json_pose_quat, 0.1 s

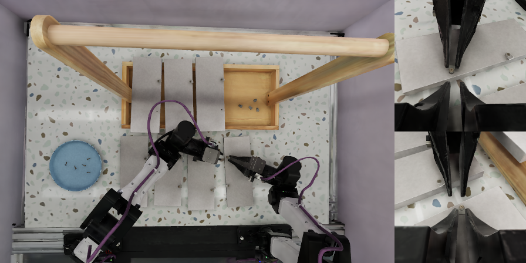R 283 -188 35, 39 89 -23, 91 -41 -3, 9. L 294 -144 31, -33 -92 -22, -94 31 11, 15. Camera 378 -20 900, 1 -6 -100, -2 -100 5
{"right": {"position": [0.283, -0.188, 0.035], "rotation": [0.347, -0.662, -0.421, -0.514], "gripper": 0.009}, "left": {"position": [0.294, -0.144, 0.031], "rotation": [0.530, 0.484, -0.612, 0.332], "gripper": 0.015}}

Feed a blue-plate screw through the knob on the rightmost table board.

{"right": {"gripper": 0.004}, "left": {"position": [0.298, -0.146, 0.056], "rotation": [0.525, 0.461, -0.621, 0.357], "gripper": 0.014}}
